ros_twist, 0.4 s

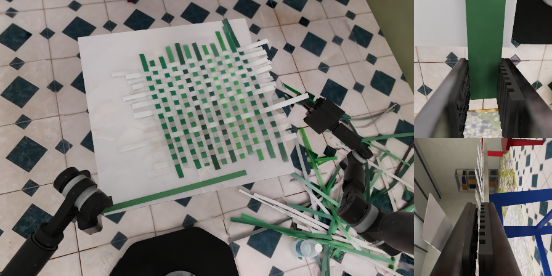R 558 -543 2, 83 55 0, 1 0 -100, 2. L 344 182 4, -12 0 -99, -99 -1 12, 16. Camera 190 33 969, 29 -21 -93, -26 -96 14

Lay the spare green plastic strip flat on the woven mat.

right_twist: {linear: {x: 0.000, y: 0.000, z: 0.000}, angular: {x: 0.00, y: 0.00, z: 0.00}}
right_gripper: {position: 0.000}
left_twist: {linear: {x: 0.049, y: 0.047, z: 0.112}, angular: {x: 0.02, y: 0.00, z: 0.40}}
left_gripper: {position: 0.000}
